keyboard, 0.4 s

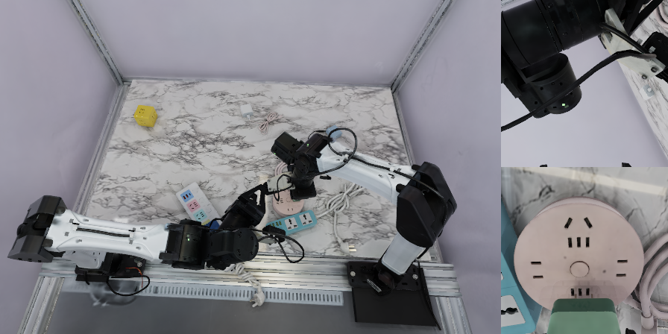R 135 785 331, -1 100 1, -12 -2 99, 41. L 8 614 255, 46 26 85, -43 90 -5, 43. Camera 872, -1 88 47, 100 1 0

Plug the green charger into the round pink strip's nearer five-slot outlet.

R> d1 f4 s1 k1 l1 x41 L> x1
